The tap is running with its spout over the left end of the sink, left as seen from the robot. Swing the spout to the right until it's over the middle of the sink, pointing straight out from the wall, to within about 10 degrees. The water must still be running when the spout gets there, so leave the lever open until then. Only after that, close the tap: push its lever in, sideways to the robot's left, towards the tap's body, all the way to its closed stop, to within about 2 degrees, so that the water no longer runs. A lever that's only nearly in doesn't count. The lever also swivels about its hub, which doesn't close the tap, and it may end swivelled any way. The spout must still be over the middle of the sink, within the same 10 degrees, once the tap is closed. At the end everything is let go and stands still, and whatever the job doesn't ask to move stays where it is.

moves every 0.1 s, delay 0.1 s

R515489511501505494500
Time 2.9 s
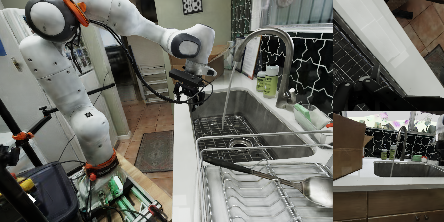C525 R508584427468595504429473565088e424480385

R529477522502511488500
R541466531503516483500
R546459537503518481500
R547456539504519480500
R547456539504519480500
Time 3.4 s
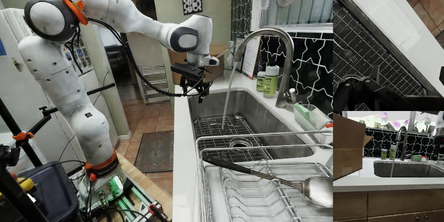C525 R520577434484598509435483574088e423480385

R547458538503519480500
R548459536502519481500
R548459535502519481500
R550460536502519481500
R552461536502520480500
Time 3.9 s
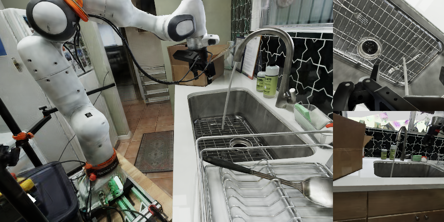C525 R537561448512598514450494587088e422480387

R553462537502520480500
R553463538502519481500
R554463538503519481500
R555462538503519481500
R556462538503519480500
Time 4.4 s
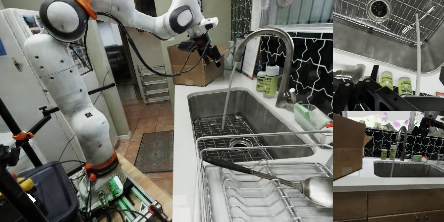C525 R555547460540591511471501596088e426481392

R556462539503519480500
R556461540503519480500
R556461540504519480500
R557460541504519480500
R543472531503514486500
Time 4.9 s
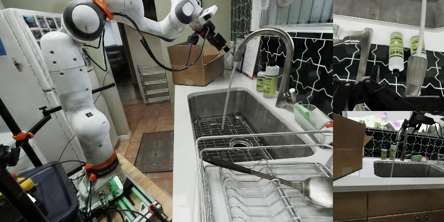C525 R572532472563577502494502600088e434483401

R529484520502509492500
R517492509500505496500
R510494501499504498500
R506495499499503499500
R504496498499503499500
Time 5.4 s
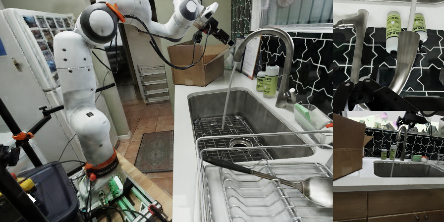C525 R581528479570571499502500600088e440487407

R503498499
R502500501
R501501501
hold
hold
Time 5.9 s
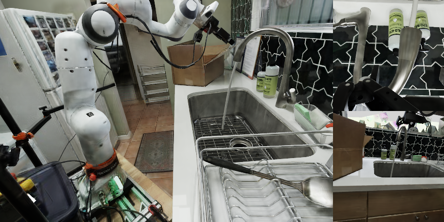C525 R582527479571571497505500600088e441487408

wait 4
R510511500
R520521500
R524525501
R532530503
R536532504
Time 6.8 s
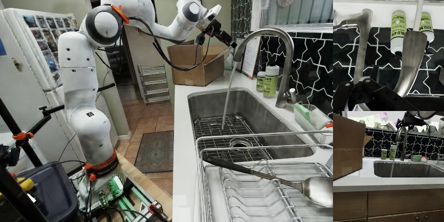C525 R585532478570571495506502600088e444489410

R533527504
R531525501503498500500
R529522499503498500500
R520514494503498500500
R512508489503497500500
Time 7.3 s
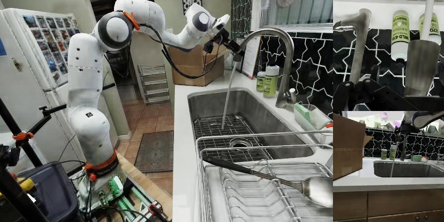C525 R595543477570571494506503600088e450494414

R504502486503497500500
R498499484503496501500
R488500478502494501500
R480501470502493502500
R473500458501492502500
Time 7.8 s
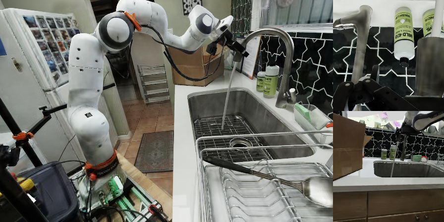C525 R597543474572570496505501600088e451493412

R469499448501492502500
R470500451501492502500
R471501448501492502500
R472503448501491502500
R475504454501492502500
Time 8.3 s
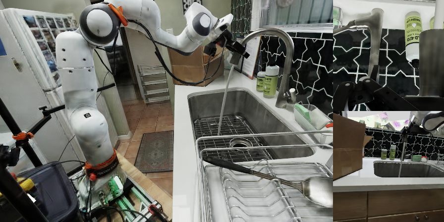C525 R591542460572570500499501600088e443487403

R477504452501492502500
R479503450501491501500
R483503461501492501500
R485503465501493500500
R487502470501494500500
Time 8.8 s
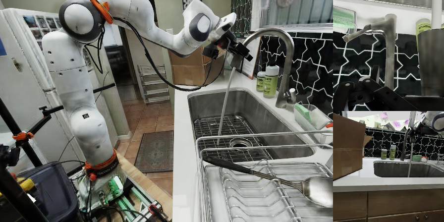C525 R587542445570571505492501600088e436483396

R476491479501494500500
R464480486501493500500
R451469493501493500500
R442463497501493500500
R450473498501494501500
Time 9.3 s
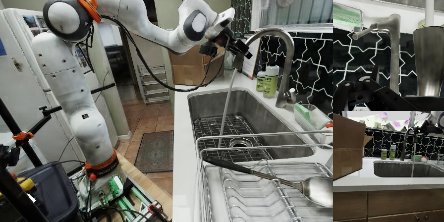C525 R582537439571570508488501599088e430481391

R462486499501495501500
R475499498500496501500
R485506499500497502500
R489507500499497501500
R491504501499497501500
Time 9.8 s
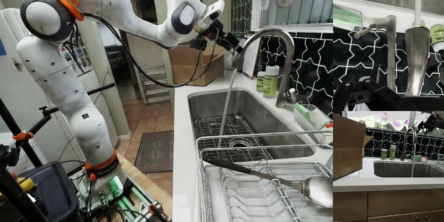C525 R573531439570570510486500599088e421480385

R492501501
R494499500
R496498498
R498499497
R500499498
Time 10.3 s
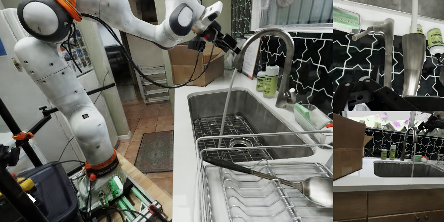C525 R570532440569571512483500599088e419480385

R502500499
R502500500
R502500501
R502500501
R502501501
R502501501
R502501501
R502501501
R502500501
R502500500
R502500500
R502499500
R502499501
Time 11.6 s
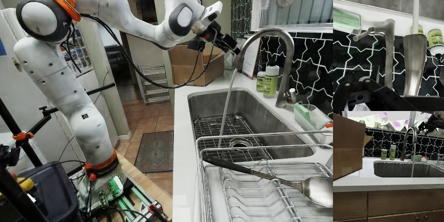C525 R570532439569571511483501599088e419480384

R502499501
R502498501
R504500486501498500465
R506501471501497500465
R508503457500495500467
R505505462500495500477
R504509464500495500486
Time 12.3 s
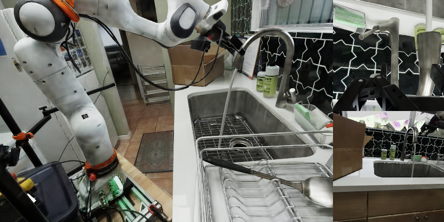C525 R574532431569571513481500598062e419480383

R504512468500494500495
R506514466500493500500
R504512474500493500500
R512517480500494500500
R519522486500494500500
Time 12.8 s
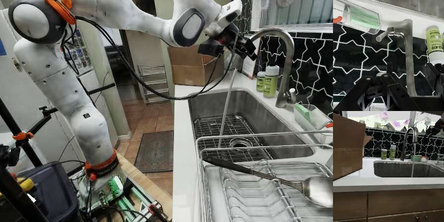C525 R578535416569571516477500597052e421480381

R527528487500495500500
R525523491499496500500
R531522494498497500500
R535522498499497500500
R540524499499497499500
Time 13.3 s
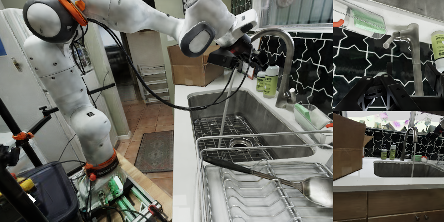C525 R585544410567571521472498596052e429481384

R535520500498497499500
R537521500497498499500
R538522500497497500500
R541524498498497500500
R535520497498497500500
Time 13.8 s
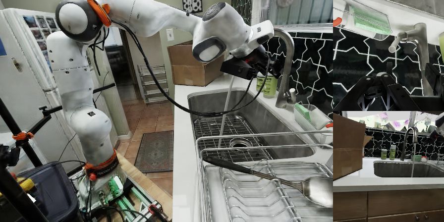C525 R597553408568570522471498596052e441485396

R536522499498497501500
R537524503499497501500
R539525505499496500500
R540528508500497500500
R541530512
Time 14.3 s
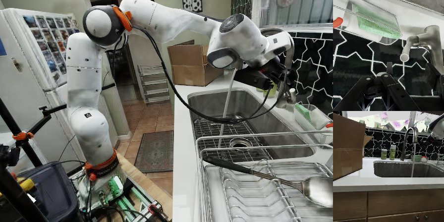C525 R608564406567571521470500595052e454492403

R535524513
R532521514
R530518514500497500500
R524513518500497500500
R519509522500497499500
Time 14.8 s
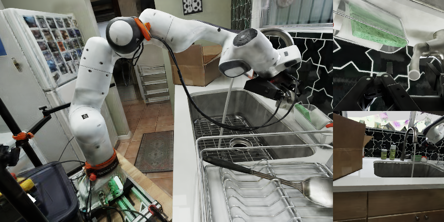C525 R619575408567571521470500595052e465501408

R509502528
R501496531
R495490532
R490487532
R488487531
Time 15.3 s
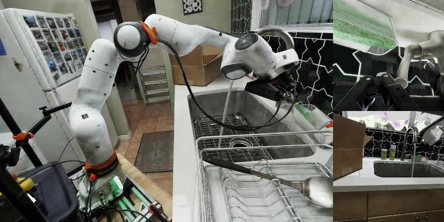C525 R621578416567571522468501595052e468505410

R485488529
R483491525
R482492522
R482493519
R482494518
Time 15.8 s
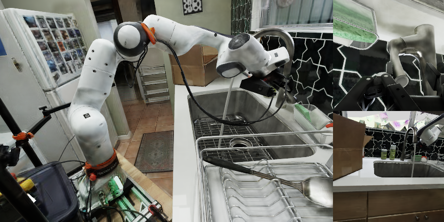C525 R620577425568570523468501595052e466505413

R483494516
R484494516
R484493517
R485493517501499503500
R487491508502499503500
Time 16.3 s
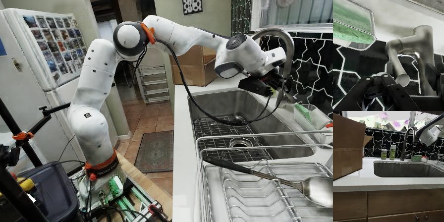C525 R619577425569570521469502595052e465504414

R489489499502498502500
R479475487502498502500
R469461475502498502500
R456448467501498503535
R445440465501497503535
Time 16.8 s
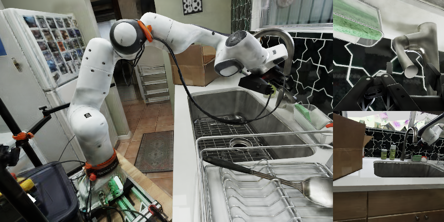C525 R618572420570569520470502596054e463501412

R450456479502497504533
R458476494504497505524
R469494505503497505515
R479504508501498504506
R485505508500499504500
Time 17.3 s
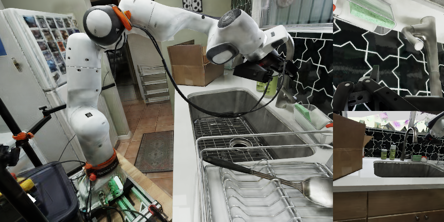C525 R608558411569569522469501595088e452491404

R488503507500499503500
R490499505
R493496502
R495496499
R497497499
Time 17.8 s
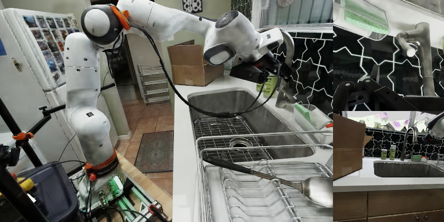C525 R605559414567571522468501595088e450490404

hold
hold
R502501501
R502501501
R503501500
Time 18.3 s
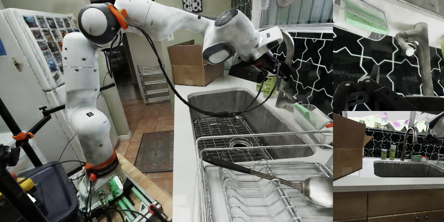C525 R604559413567571523468500595088e449489403

R503501500
R503501500
R503501500
R503501500
R503501500
R503500500
R503500500
R503499500
R503498500
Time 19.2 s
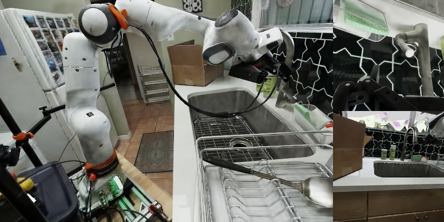C525 R604559413566571523468500595088e449490403

R503498500
R502498499
R501499499
hold
hold
hold
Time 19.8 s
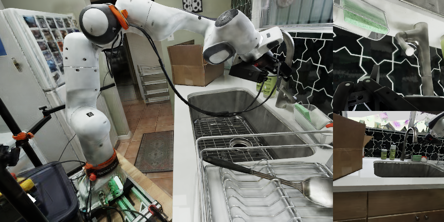C525 R605559414567571523468500595088e449490403

hold
hold
hold
hold
hold
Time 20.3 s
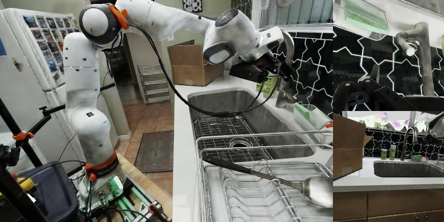C525 R605559413567571523468500595088e450490403

hold
hold
hold
hold
hold
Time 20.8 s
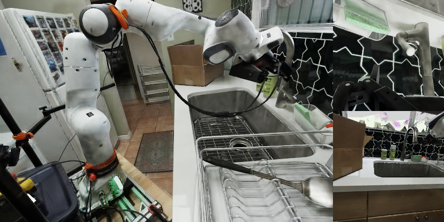C525 R605559413567571523468500595088e450490403

done
